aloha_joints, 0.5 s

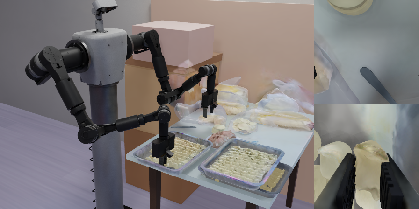R joints -55 90 56 -77 20 106 38, 500 -136 40, 0 -1 -100, -6 -100 1, 17. L joints -110 -92 102 -109 -5 131 -14, 473 420 122, -3 -1 -100, -3 -100 1, 80. Camera 1325 -1425 912, -52 78 -34, 83 56 0
[-1.925, -1.600, 1.787, -1.904, -0.087, 2.288, -0.249, 1.00, -0.959, 1.563, 0.975, -1.342, 0.344, 1.852, 0.658, 0.21]

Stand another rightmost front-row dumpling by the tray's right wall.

[-1.925, -1.600, 1.787, -1.904, -0.087, 2.288, -0.249, 1.00, -0.956, 1.578, 0.972, -1.325, 0.338, 1.845, 0.658, 0.17]
